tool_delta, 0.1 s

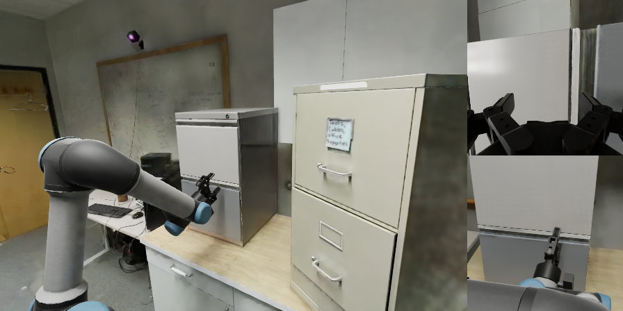R -101 376 1082, 57 -42 71, 23 91 36, 85. Camera 739, -1 23 97, 100 4 0

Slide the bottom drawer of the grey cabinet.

R500505502500500500499
